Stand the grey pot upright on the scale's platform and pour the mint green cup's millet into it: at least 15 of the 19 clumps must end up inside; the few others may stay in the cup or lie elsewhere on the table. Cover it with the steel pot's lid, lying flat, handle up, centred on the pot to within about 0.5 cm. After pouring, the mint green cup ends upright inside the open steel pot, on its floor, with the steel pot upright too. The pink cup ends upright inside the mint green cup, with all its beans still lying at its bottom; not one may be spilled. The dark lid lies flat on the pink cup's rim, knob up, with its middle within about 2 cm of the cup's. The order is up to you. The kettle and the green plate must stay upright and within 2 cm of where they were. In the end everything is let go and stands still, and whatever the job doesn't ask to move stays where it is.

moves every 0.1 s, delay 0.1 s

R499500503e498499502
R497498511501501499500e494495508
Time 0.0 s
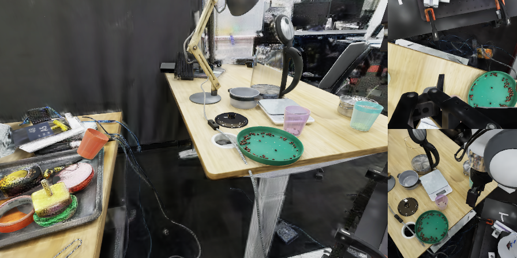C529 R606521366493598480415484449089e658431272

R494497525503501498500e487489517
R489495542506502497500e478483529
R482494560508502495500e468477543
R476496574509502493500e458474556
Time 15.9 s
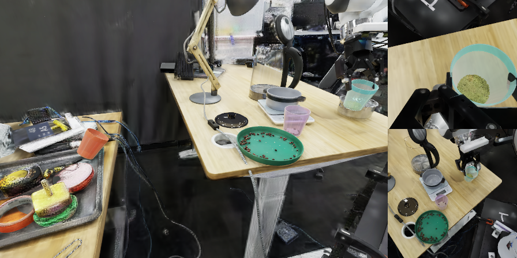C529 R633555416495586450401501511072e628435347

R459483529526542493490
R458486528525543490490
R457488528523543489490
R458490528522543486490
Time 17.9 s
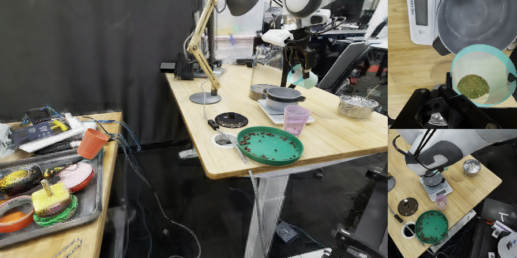C529 R599552443530595506485498599072e613433340

R504500509499502496490
R502500509499501497490
R500499507
R500498504
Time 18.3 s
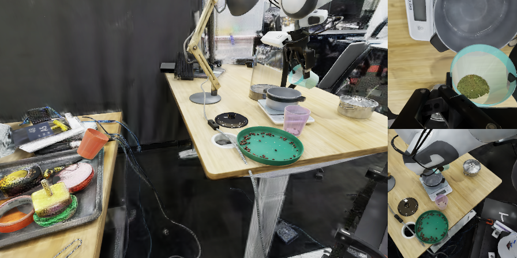C529 R600552445534594504486501599072e612434342

R500498501
R500498499
R500499498
R500499497
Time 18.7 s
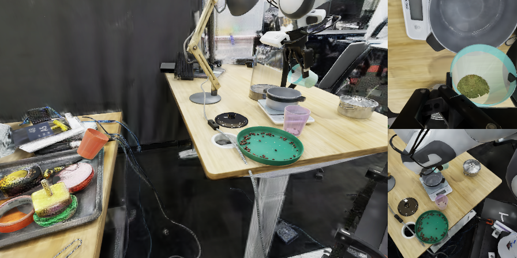C529 R600552446534594504486501599072e611435342

R500499497
R500499497
R500499497
R500499497
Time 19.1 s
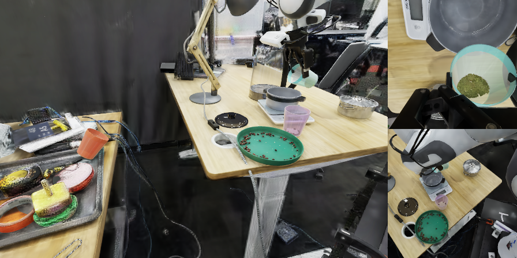C529 R600552446534594504486500599072e611435342

R500499497
R500499497
R500499497
R500499497
R500500498
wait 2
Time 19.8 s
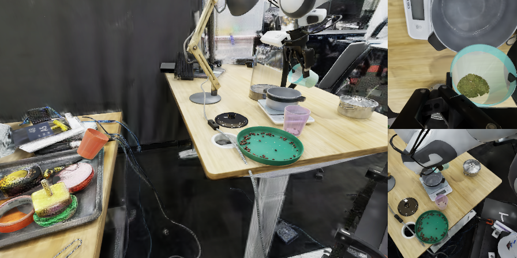C529 R600552445534594504486501599072e612434342

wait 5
R499500501501500498490
R499500501501500495490
R498500501502500489490
R497501500503501484490
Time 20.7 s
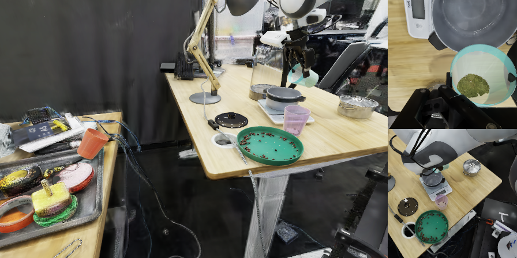C529 R600551445539592506484500599072e610435341

R496502501503502480490
R495503504503502478490
R496503507504502478490
R496503510504502477490
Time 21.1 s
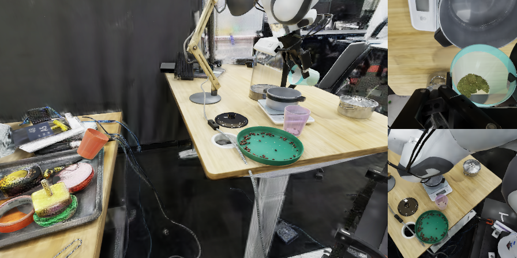C529 R598551442554584508484501599072e605437342

R496504510504503477490
R496503510504503477490
R495504511505502477490
R494504511505502477490
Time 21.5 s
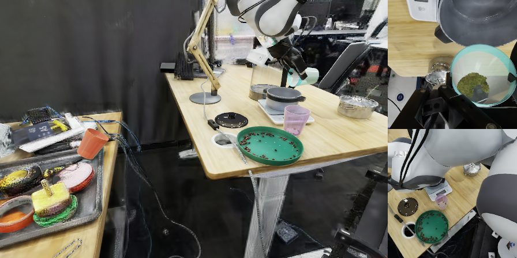C529 R597552442572569510484502599072e596443344

R493503510505502477490
R492502510505502476490
R492501510505501476490
R491501509505501476490
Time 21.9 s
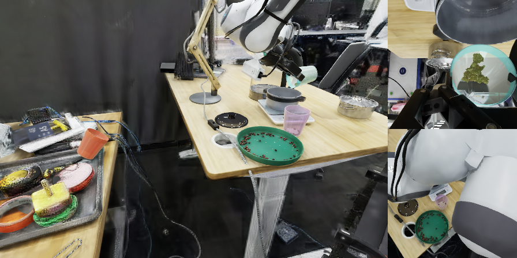C529 R595552442584554512485502599072e588450346

R492501509504501480490
R493501509504501484490
R495501509503501489490
R498501508503502494490
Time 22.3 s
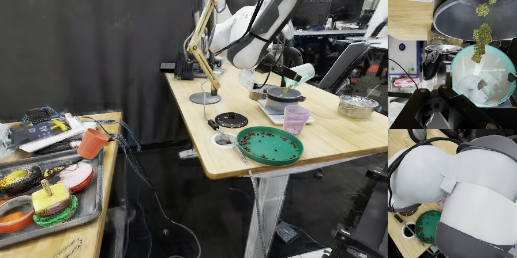C529 R594552443591539514485502599072e582458347

R499500507502502496490
R499500506502502497490
R499501505
R498503503
